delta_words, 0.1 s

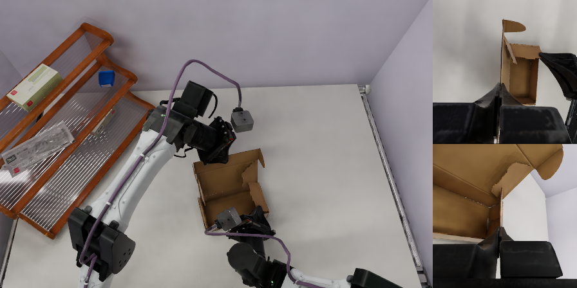R 117 831 238, -2 24 97, 67 -72 19, 1. L 31 741 346, 71 70 5, 27 -20 -94, 2. Camera 918, 1 89 46, 100 -1 0

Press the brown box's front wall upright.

R left 1 down 3 near 1 tipaway 2 ccw 1 tipright 8 close 1 L close 2
